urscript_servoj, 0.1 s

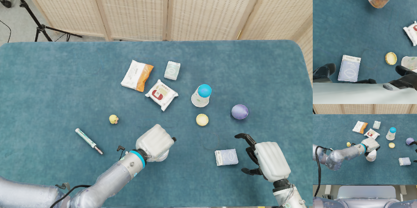R joints 15 -72 1 -94 -85 75 5, 339 -279 146, 18 61 -77, 88 24 40, 94, tips -18 79 127, -32 160 127, -32 79 85, -47 75 75, -63 69 70. L joints -60 -95 -27 -107 16 49 93, 358 -27 109, 0 0 -100, 54 -84 0, 65, tips 3 86 123, 20 142 139, 27 74 102, 42 71 88, 56 65 74. Camera 219 -23 846, 37 1 -93, 1 -100 0
servoj([0.2535, -1.2534, 0.0180, -1.6382, -1.4920, 1.3147, 0.0927]) # right
rq_move(20) # right
set_thumb([-0.018, 0.079, 0.127]) # right
set_index([-0.032, 0.160, 0.127]) # right
set_middle([-0.032, 0.079, 0.085]) # right
set_ring([-0.047, 0.075, 0.075]) # right
set_little([-0.063, 0.069, 0.070]) # right
servoj([-1.0536, -1.6504, -0.4744, -1.8661, 0.2722, 0.8633, 1.6194]) # left
rq_move(96) # left
set_thumb([0.003, 0.086, 0.123]) # left
set_index([0.020, 0.142, 0.139]) # left
set_middle([0.027, 0.074, 0.102]) # left
set_ring([0.042, 0.071, 0.088]) # left
set_little([0.056, 0.065, 0.074]) # left

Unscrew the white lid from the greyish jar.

servoj([0.3019, -1.2723, 0.0208, -1.6333, -1.4551, 1.2534, 0.1151]) # right
rq_move(27) # right
servoj([-1.0649, -1.6363, -0.4676, -1.8139, 0.3075, 0.7248, 1.6134]) # left
rq_move(210) # left
